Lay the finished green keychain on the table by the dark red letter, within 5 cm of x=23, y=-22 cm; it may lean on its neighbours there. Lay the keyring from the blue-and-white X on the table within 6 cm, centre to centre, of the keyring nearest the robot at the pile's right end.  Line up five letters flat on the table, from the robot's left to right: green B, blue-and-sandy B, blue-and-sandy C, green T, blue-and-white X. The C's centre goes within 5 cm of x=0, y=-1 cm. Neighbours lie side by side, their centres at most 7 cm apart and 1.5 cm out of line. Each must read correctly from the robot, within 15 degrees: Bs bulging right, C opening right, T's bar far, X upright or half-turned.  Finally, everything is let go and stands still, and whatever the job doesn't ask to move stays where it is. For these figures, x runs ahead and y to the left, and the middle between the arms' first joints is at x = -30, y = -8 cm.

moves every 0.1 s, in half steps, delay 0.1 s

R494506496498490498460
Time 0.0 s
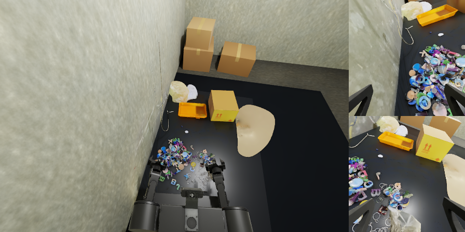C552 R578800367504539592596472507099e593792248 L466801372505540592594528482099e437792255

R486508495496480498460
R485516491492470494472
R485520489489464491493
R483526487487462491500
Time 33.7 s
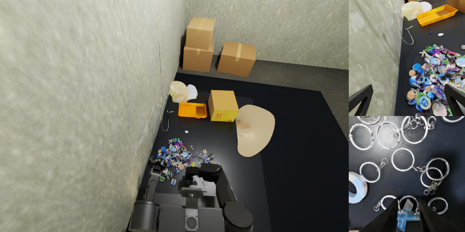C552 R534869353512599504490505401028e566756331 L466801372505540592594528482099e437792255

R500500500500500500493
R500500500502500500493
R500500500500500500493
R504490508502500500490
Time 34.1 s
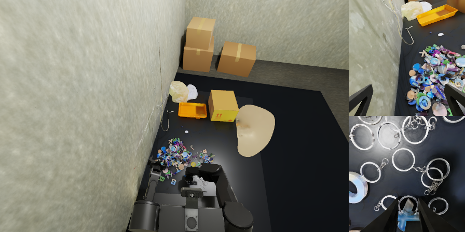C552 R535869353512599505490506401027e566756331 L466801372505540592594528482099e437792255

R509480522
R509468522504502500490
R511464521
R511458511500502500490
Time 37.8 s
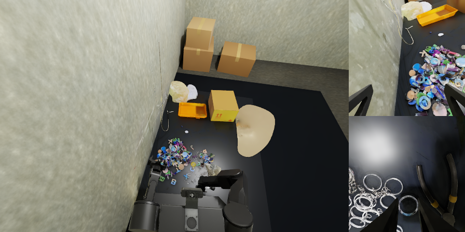C552 R559867330511599496463501407027e598755324 L466801372505540592594528482099e437792255

R485516485498496502509
R489512487498498500506
R493510488
R492494498500498500500
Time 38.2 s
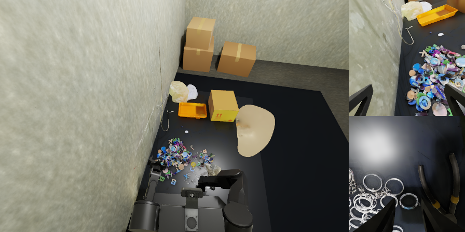C552 R559867330510599496463500407036e598755324 L466801372505540592594528482099e437792255

R493480510502500500500
R488470503502498502520
R492462494500498502520
R498474498500498500513
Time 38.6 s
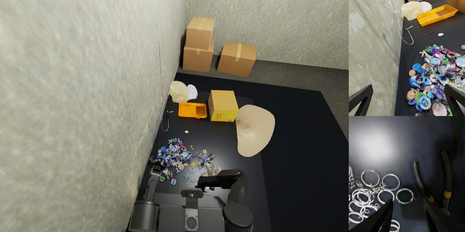C552 R558864329511599496464500407049e599754324 L466801372505540592594528482099e437792255

R496490498
R494500498
R494502500
R494502500
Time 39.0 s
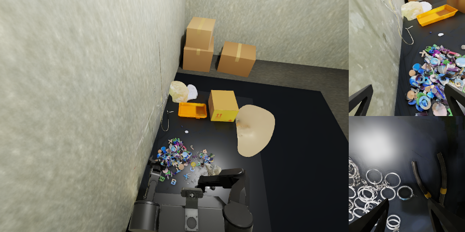C552 R558862329511599496464500407056e601753324 L466801372505540592594528482099e437792255

R496502500
R496502500
R496502500
hold
R492502508500506502500e494502502
R478506535504520506500e482504507
R460508578511540509500e465506512
R442508615517554513500e445510519
R437504636521566515500e435510520
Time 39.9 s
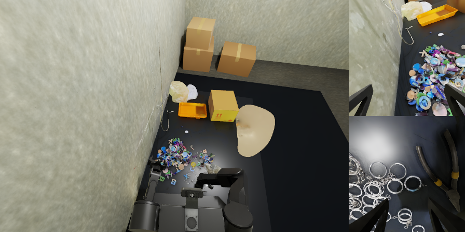C552 R554863337505600497446500416056e597753325 L466801372505540592594528482099e437792255

R448500641521570515500e433508520
R461496634519570513500e435506516
R476492615517564509500e441506513
R485492589514552507500e453504511
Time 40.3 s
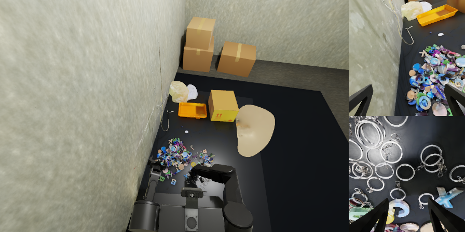C552 R544863362495599510413500452056e586755329 L466801372505540592594528482099e437792255

R491494555508532504500e468502506
R495498526504512502500e482500503
R497500510
R496500504
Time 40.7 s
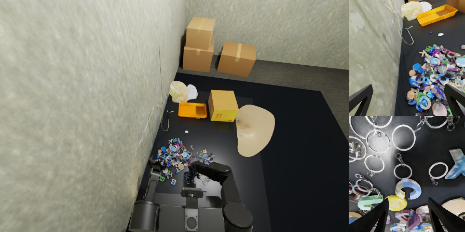C552 R543862371495599516405500470056e581755330 L466801372505540592594528482099e437792255

R496498504
R496498504
R496500502
R496498502
R494498502
R496498502
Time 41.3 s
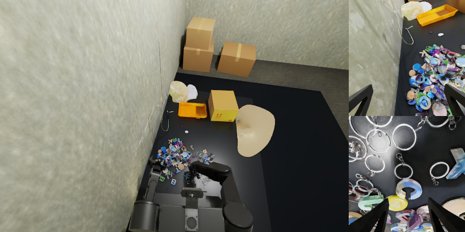C552 R543862371495599516405500470056e580755330 L466801372505540592594528482099e437792255

R498498502
hold
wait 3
R500510500
R498516502
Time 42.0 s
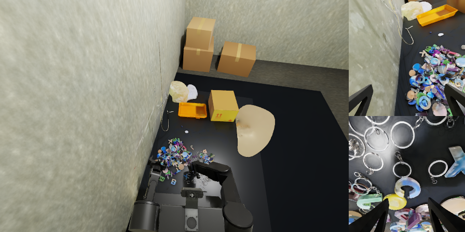C552 R542862372495599516405500470056e580755330 L466801372505540592594528482099e437792255

R498520500
R496524492
R497520490
R499520486
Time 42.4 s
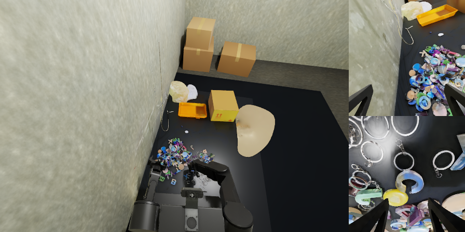C552 R542862375495598518405501470056e577755330 L466801372505540592594528482099e437792255

R497524480
R497528476
R497528474
R497524474
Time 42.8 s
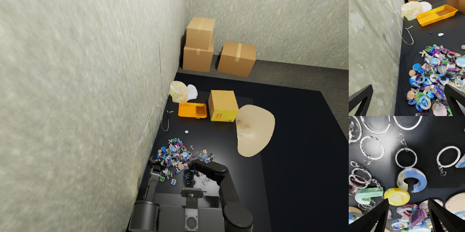C552 R542863376495598519405501470056e576756330 L466801372505540592594528482099e437792255

R499520476
R497518478
R495518476
R495514480
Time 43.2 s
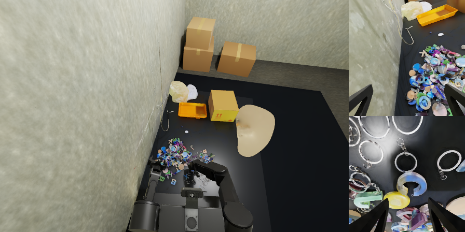C552 R542865375495598518405501470056e575757330 L466801372505540592594528482099e437792255

R497508490
hold
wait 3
R500490500
R500482498
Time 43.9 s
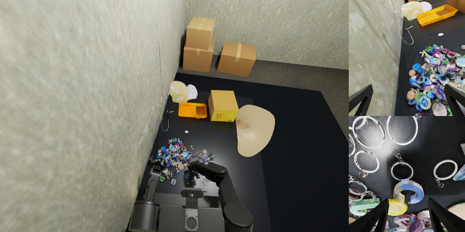C552 R542866373495598517405500470056e575758329 L466801372505540592594528482099e437792255

R500484494
R505490490
R524498491
R526496499
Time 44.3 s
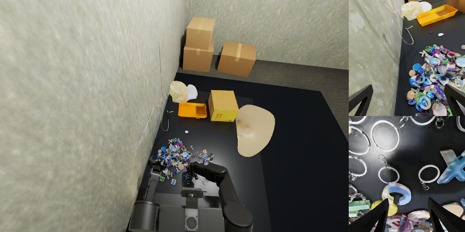C552 R538865370494599516405499469056e575758329 L466801372505540592594528482099e437792255

R520494505
R516494507
R516494505
R518494507
R516494507
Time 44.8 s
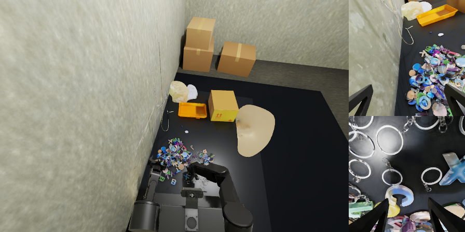C552 R539865369494599516405499469056e577758329 L466801372505540592594528482099e437792255

R516498503
R510498503
hold
hold
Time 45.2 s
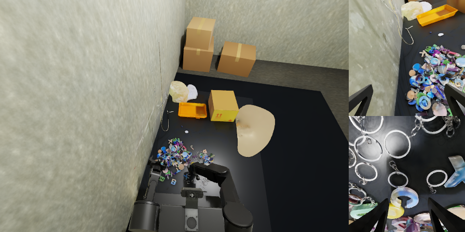C552 R541865369494599516405499470056e578757329 L466801372505540592594528482099e437792255

hold
hold
hold
hold
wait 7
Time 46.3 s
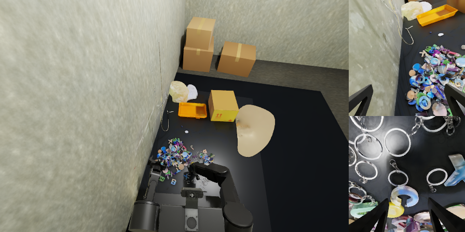C552 R541865370494599516405499470056e578757329 L466801372505540592594528482099e437792255

hold
R500500506
R501500512
R501500518500502498500
R499500520
R491502515
R476506505
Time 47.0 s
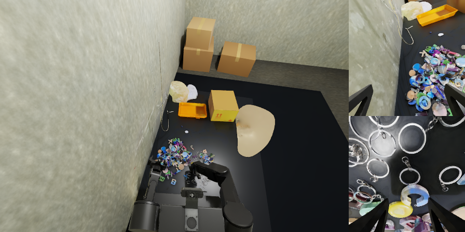C552 R545866372496599516404501471056e578757329 L466801372505540592594528482099e437792255

R474508501
R480512497
R484512493
R483508491
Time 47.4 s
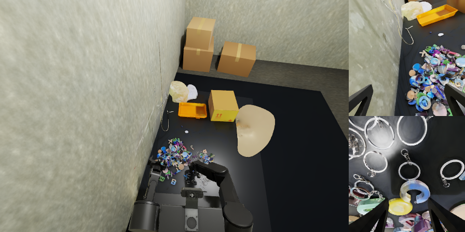C552 R544866374496599517404501471056e576757329 L466801372505540592594528482099e437792255

R479506491
R477508489
R482504493
R490504495
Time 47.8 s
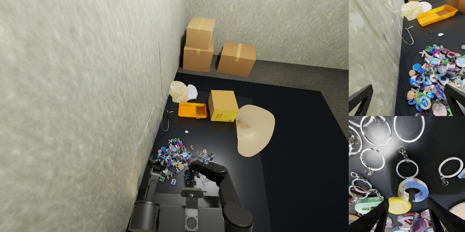C552 R543865374496598517404501471056e575757329 L466801372505540592594528482099e437792255

R500504496
R502504496
R500504494
R500504494
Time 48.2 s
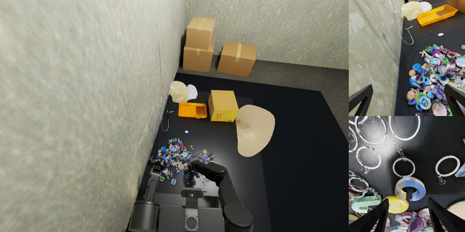C552 R542865374496598517404501471056e574757329 L466801372505540592594528482099e437792255

R498504494
R500504496
hold
hold
hold
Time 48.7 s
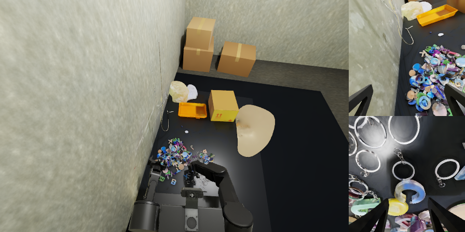C552 R542866374496599516404501471056e574758329 L466801372505540592594528482099e437792255

hold
R498490500
R498480500
R498482494
R503490490500496502500
R520496491
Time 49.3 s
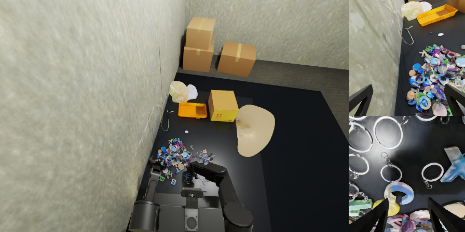C552 R538865371494599515405499469056e575758329 L466801372505540592594528482099e437792255

R526496499
R520500501
R516502505
R519504509
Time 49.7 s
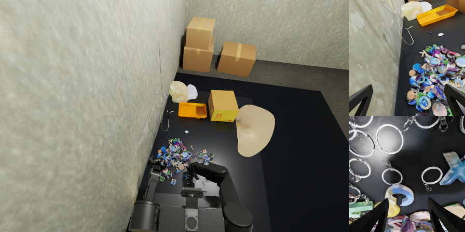C552 R539865370494599516405499469056e576758329 L466801372505540592594528482099e437792255

R517504509
R520504507
R510502501
R506502500
